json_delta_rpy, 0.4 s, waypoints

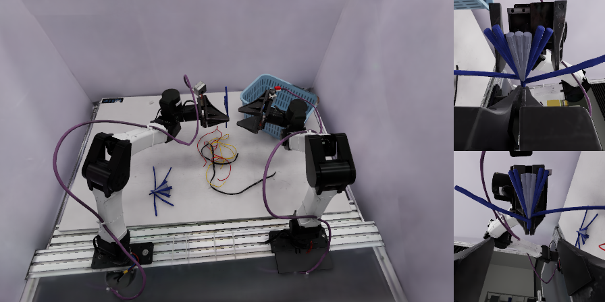R 374 -137 261, 39 92 8, 16 1 -99, 81. L 374 -80 257, 7 -100 -1, -18 -2 98, 3. Camera -186 -46 864, 57 -4 -82, -8 -100 -1

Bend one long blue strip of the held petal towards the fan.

{"right": {"position": {"x": 4.1, "y": 41.1, "z": -1.9}, "rotation": {"roll": -0.2, "pitch": 1.7, "yaw": -1.1}, "grip": 0.94}, "left": {"grip": 0.00}}
